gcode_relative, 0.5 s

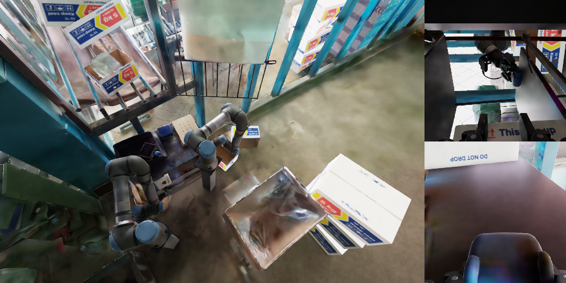R 226 -441 292, 57 65 -50, 75 -66 0, 67. L 212 9 414, -7 -99 -8, 0 8 -100, 36. Camera -371 214 2070, 27 -41 -87, -84 -54 0

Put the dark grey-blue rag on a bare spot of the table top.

T1 G91 G1 X-0.2 Y0.0 Z25.8 A-0.2 B0.0 C0.0 S65.6
T2 G91 G1 X0.0 Y0.0 Z0.0 A0.0 B0.0 C0.0 S36.3
